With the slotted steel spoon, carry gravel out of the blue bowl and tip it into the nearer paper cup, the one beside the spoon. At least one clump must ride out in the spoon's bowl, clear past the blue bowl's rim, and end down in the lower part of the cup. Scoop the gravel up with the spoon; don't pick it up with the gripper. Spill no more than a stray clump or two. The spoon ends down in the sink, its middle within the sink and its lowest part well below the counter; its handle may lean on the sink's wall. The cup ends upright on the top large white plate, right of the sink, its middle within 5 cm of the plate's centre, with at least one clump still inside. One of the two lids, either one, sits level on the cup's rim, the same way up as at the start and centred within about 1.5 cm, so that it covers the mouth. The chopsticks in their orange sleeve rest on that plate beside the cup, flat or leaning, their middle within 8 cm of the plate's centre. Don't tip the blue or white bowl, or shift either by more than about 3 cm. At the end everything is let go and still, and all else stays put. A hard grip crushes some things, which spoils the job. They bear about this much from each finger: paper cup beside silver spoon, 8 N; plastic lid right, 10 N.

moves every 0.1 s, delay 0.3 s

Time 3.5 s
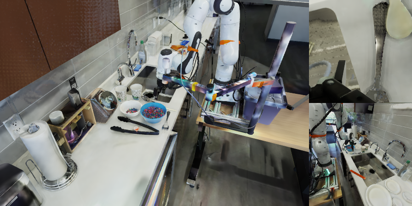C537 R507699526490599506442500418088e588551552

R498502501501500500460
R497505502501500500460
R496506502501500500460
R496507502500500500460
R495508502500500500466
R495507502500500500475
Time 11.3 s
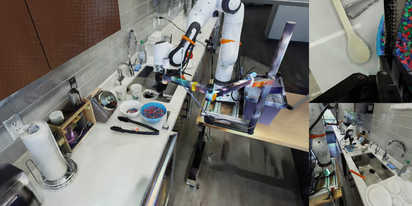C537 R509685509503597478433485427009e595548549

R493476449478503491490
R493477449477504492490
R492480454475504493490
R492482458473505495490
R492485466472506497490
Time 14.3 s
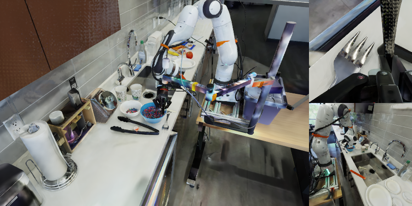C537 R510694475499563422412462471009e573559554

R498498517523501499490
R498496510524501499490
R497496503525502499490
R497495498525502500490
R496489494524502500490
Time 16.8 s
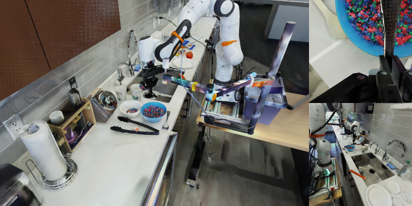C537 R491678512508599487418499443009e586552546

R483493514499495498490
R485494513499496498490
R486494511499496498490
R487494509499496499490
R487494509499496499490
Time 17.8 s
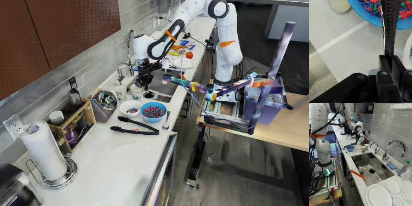C537 R484679521510599486421499438009e581554548

R493494501
R493493501
R494494501
R495496501
R498499500
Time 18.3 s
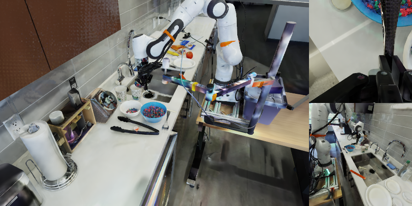C537 R483678522511598486422500437009e580555549

hold
hold
hold
hold
hold
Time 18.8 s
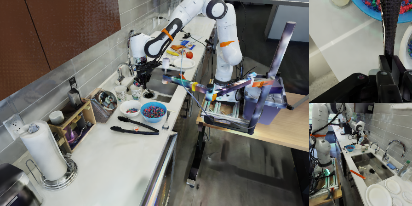C537 R482677523512598486423500436009e579555549

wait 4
R501497500493500500490
R501495501486500499490
R501493504480500499490
R501492508477500499490
R502492509476499499490
R502492507475499499490
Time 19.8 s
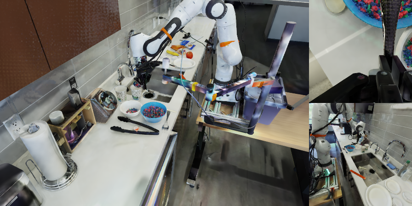C537 R482676521512597477423495436009e579556550

R501493506475499500490
R499494507474499501490
R498494509475499502490
R498494510475500502490
R498495511477500502490
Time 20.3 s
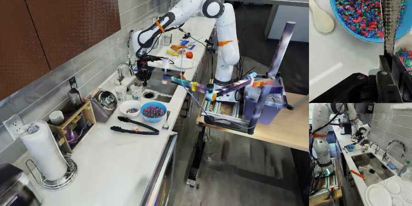C537 R483672524513584447423475441009e578556556

R498496510479500501490
R498498510480500501490
R498498510481500501490
R498499511481500501490
R498499512481500501490
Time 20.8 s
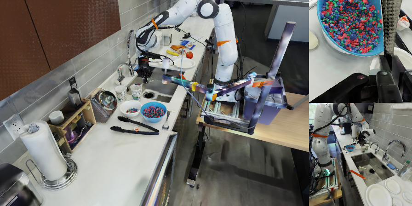C537 R483669527511564424424456452009e575559564

R498500513481500500490
R498501514481500500490
R498502515481500500490
R498504515481500500490
R498494509490500499490
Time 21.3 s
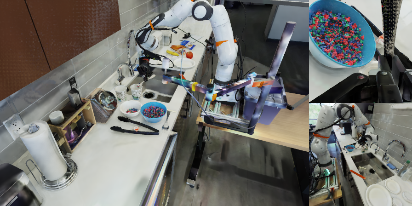C537 R483666531510543410426443464009e570564571

R498484502499500498490
R501482503511502497490
R505483507520505495490
R512497520526509492490
R520511531529512490490
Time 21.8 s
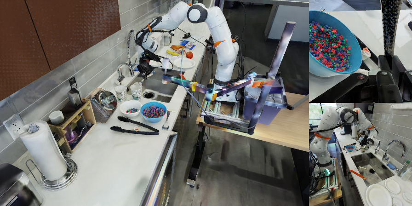C537 R483664535509528405427436474009e567569577

R526521539529515489490
R529527543529516489490
R529528545529517489490
R529527544529516489490
R528525543529516490490
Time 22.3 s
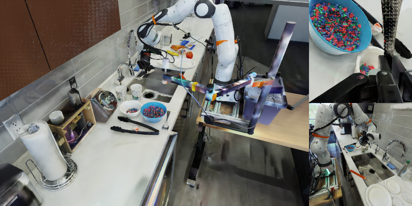C537 R483662543502551414422447467009e576560571

R527524543528516490490
R527524543528517491490
R527525544527517491490
R526526544526516492490
R526527544524515492490
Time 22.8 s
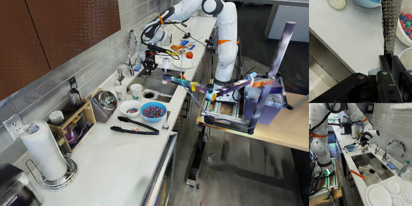C537 R489671559495575434412465468009e585553567

R524529542522514493490
R523531541520513494490
R521533539518511495490
R520535538516510495490
R517538536514509496490
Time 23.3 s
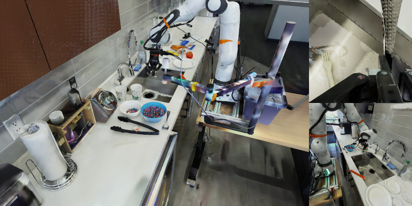C537 R496681574493590457405481476009e589551565

R515542535513508496490
R513544534511508496490
R513545533510507496490
R512545533510506497490
R512544534510506497490
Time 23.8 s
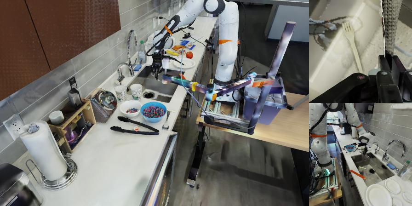C537 R502693586493596471402488483009e586552566

R512544534510505497490
R511544534509505497490
R510543534509505497490
R509543535509505497490
R508544536509504498490
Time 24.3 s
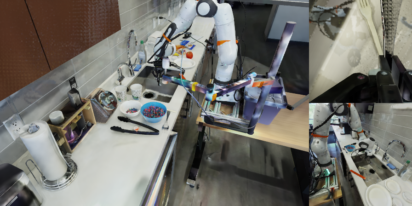C537 R506708596495598479401492488009e578558570

R508544536509504498490
R508545537508504498490
R508545537508504498490
R508544537508504498490
R507545536508504498490
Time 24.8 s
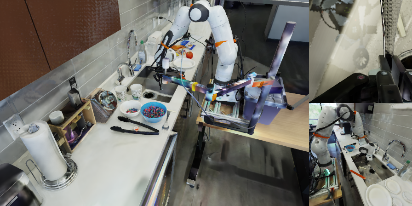C537 R511723606497599487400496493009e569566575

R507546534508504499490
R505544532508503499490
R503539525506503499490
R501534520505502500490
R499529515504502501490
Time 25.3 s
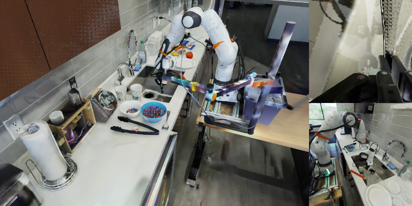C537 R515739616500600493400500498009e561577580

R498525511504501501490
R497521508503501501490
R496514507503501501490
R496512506503501502490
R497510506503501502490
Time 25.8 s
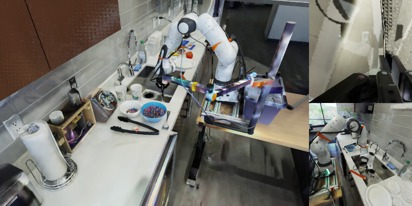C537 R516750620502600496400502499009e556587584

R498511506503501502490
R499512506502501502490
R499512506502501502490
R499510506502501502490
R498507506503501501490
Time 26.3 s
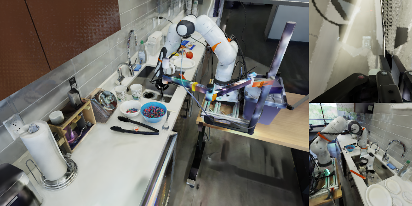C537 R516754621502600496400502499009e554591585

R498505506503500501490
R498503505503500501490
R499502505503500501490
R499502505503500501490
R499501505503500501490
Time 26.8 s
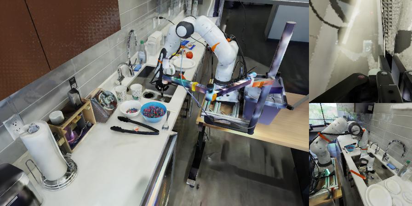C537 R515756621501600496400501500009e554593586

R500501504
R500501502
hold
hold
hold
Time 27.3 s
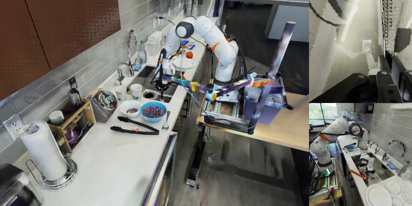C537 R515757622500600498400500500009e554593586

hold
hold
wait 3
R502499500500501500540
R502499500500500500540
R502499500500500500540
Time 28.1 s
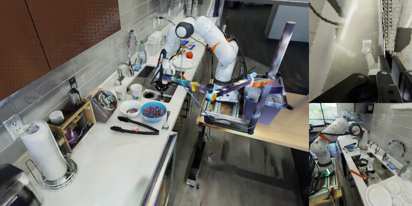C537 R515757622500600499400500500009e553594586

R502500500500500500531
R502499500500500500522
R502499500500500500514
R501499500499500500505
hold
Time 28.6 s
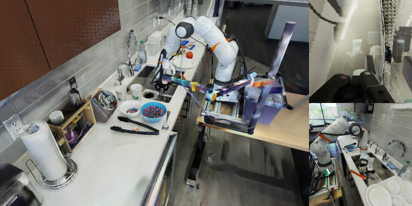C537 R515757622500600499400500500040e553594586

hold
hold
hold
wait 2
R499499498
R501479497
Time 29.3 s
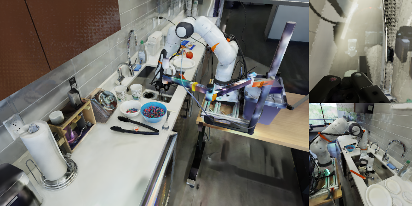C537 R515757622500600499400500500050e554593586

R503459497
R507439496
R511426495
R514419494
R515418491
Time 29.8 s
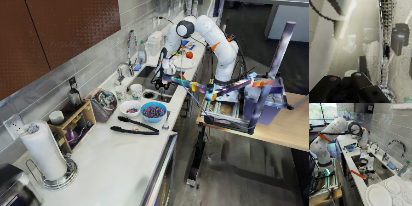C537 R515752623499600499400499500050e556589585

R521420488498500498500
R525423485495499498500
R539433483489496498500
R550441482484493497500
R554456484481491498500
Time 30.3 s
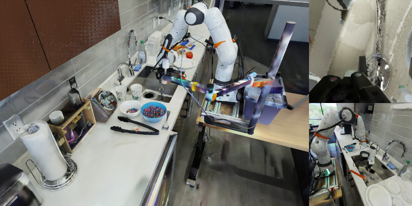C537 R518725624500600498400499498050e568569578

R554468487480489498500
R550479488480489499500
R547485488480489499500
R544491488482490500500
R543494488485491501500
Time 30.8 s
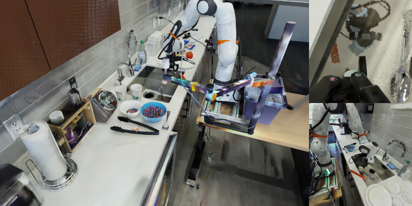C537 R536707618505597477400503491050e585555575

R540496490488493501500
R528497492491494501500
R523498494495496501500
R519499495497497502500
R518499495499498502500
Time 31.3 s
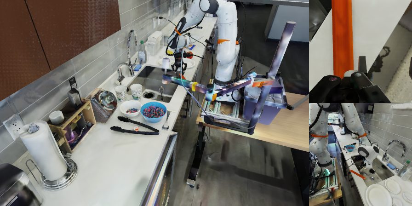C537 R554705614510590459402502480050e591553578

R516499497
R513499499
R510499501
R508500502501499503500
R507501504502499503500
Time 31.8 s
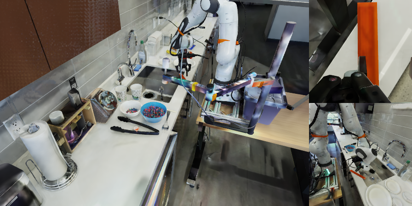C537 R563705612512588455402502479050e594553578

R507501505502499502500
R507502505502499502500
R503501505502499502500
R501501506502499503500
R498500507503499503500
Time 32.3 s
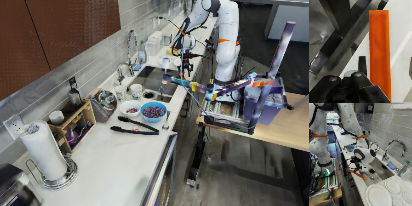C537 R567705610512588454402502479050e595552578

R498500507503499503500
R497500507503499503500
R497500507502499503500
R498500506
R498500504
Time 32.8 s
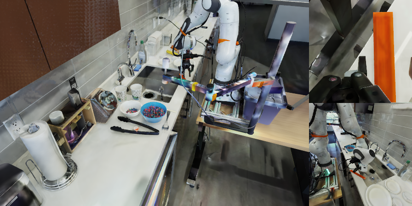C537 R568706610512588454402502478050e596552578

R498500501
R497501500
R497501499
R497501499
R498501499
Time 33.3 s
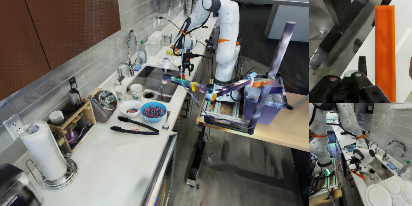C537 R568705612510589456403500477050e596551578

R498501499
R498501499
hold
hold
hold
hold
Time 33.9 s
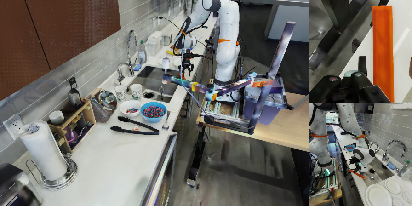C537 R567705612510589456403499478050e596551578

hold
R500504501
R500507501
R499508501
R499511502
R498512502500499499500
R498512502
R497512503
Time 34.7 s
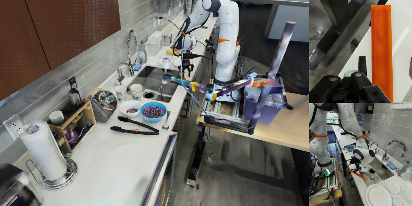C537 R567706612509589456402499478050e595552578

R495512503
R495512504
R495512503
R496513503
R496512503
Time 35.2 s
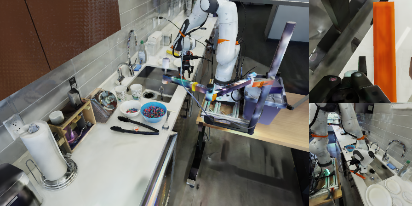C537 R567709612510589456402500478050e593553579

R497512503
R497511503
R497510503
R496510503
R496510503
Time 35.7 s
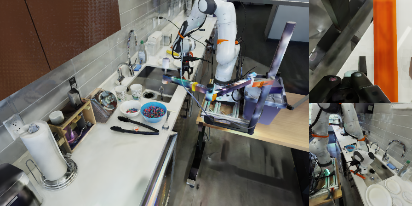C537 R567712612510589456402500478050e590555581

R496510503
R497510502
R497510502
R497511503
R497511503
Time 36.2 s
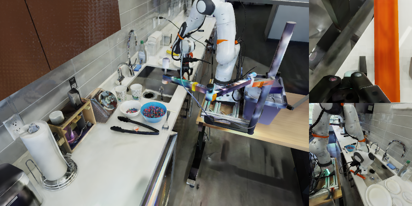C537 R567715612510589456403500478050e588556582

R500500500
hold
hold
hold
R500499500
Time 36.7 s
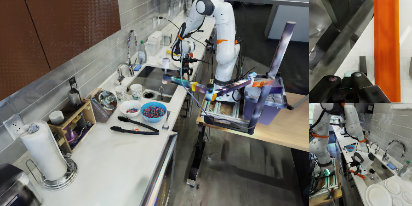C537 R567716612510589456403500477050e588557582

R500498500
R500498500500500500460
R500498500500500500460
R500498500500500500460
R501497499500500500461
R503495499500500499471
R503495499500500499474
R503495499500500499474
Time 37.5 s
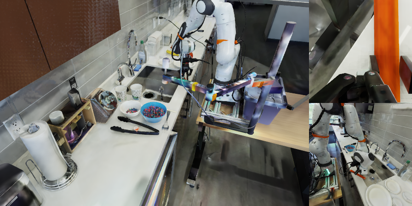C537 R566715612510589456403499478027e588556582

R503495499500500499474
R503495499
R503495499
R502495498
R501496497
R501497497
R500498498
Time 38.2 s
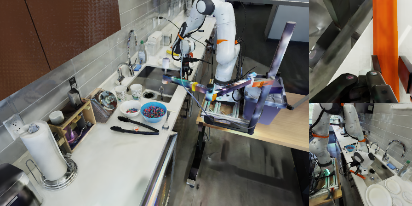C537 R567715613510590457403500477026e589556582

hold
hold
hold
R499488500
R500476500
